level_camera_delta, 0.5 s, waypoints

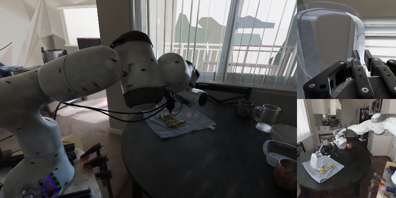R 135 366 998, -38 21 90, -7 -98 20, 16. Camera 570, 0 39 92, 100 -1 0

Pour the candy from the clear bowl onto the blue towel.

R485485475459494480484
